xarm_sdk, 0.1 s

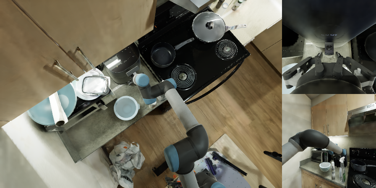R 891 -100 156, 37 -4 -93, -11 -99 0, 49. Camera 592 99 1371, 14 -13 -98, -65 -76 0
arm.set_servo_cartesian([890.7, -99.7, 155.9, 179.7, -21.6, -5.9])
arm.set_gripper_position(492)

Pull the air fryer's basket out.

arm.set_servo_cartesian([893.8, -100.8, 150.6, 179.8, -21.8, -6.0])
